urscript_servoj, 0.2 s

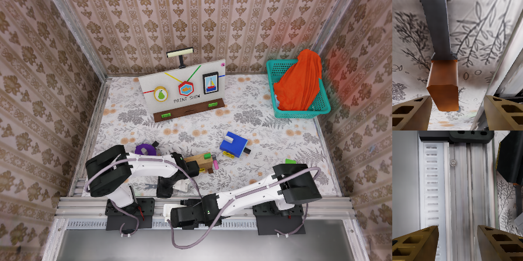R joints 99 97 59 -28 13 7, -34 78 73, 14 45 -88, 99 -2 15, 37. L joints -69 92 44 -63 -8 23, 81 176 23, -2 38 -92, -100 0 2, 50. Camera -165 4 949, 49 2 -87, 0 -100 -3
servoj([1.7333, 1.6872, 1.0383, -0.4830, 0.2259, 0.1266]) # right
rq_move(153) # right
servoj([-1.2099, 1.6014, 0.7624, -1.0959, -0.1421, 0.3977]) # left
rq_move(119) # left

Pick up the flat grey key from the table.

rq_move(150) # right
servoj([-1.2018, 1.6058, 0.7558, -1.0395, -0.1536, 0.4031]) # left
